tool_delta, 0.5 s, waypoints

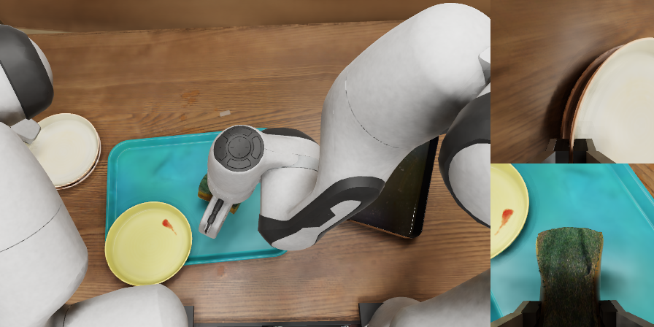R -58 813 243, -12 99 6, 43 0 90, 42. L -539 867 398, 35 93 -12, 88 -37 -30, 3. Camera 905, -3 93 36, 100 3 0

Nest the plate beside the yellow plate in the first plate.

R500500500500500500458 L500498500501501500526
